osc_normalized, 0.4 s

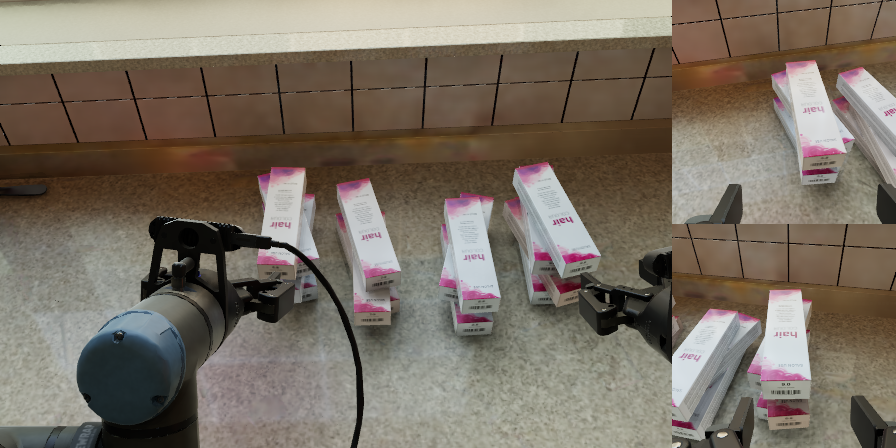R 550 -299 144, 84 19 -51, 22 -98 0, 67. L 547 125 174, 76 -15 -63, -19 -98 0, 87. Camera 5 -3 897, 65 2 -76, -2 -100 -4

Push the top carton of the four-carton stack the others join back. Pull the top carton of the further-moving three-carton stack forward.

[0.028, 0.051, -0.081, 0.013, -0.061, -0.002, -0.51, 0.007, -0.581, -0.266, -0.005, -0.172, 0.332, -0.50]
